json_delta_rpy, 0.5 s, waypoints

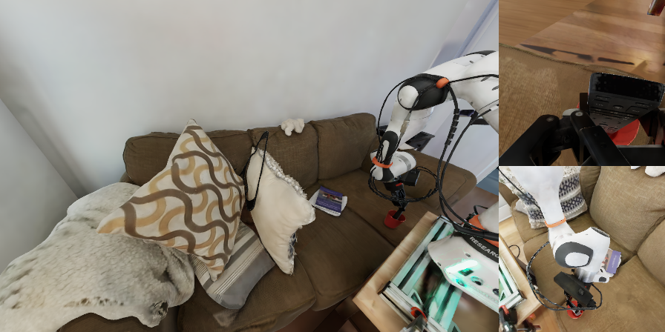R 192 -371 174, -65 -18 -74, -18 98 -8, 46. Camera 147 671 796, 69 -45 -57, -52 -85 5

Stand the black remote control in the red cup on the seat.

{"arm": {"position": {"x": 0.0, "y": -23.1, "z": -1.6}, "rotation": {"roll": 1.0, "pitch": 1.2, "yaw": 1.4}, "grip": 0.06}}
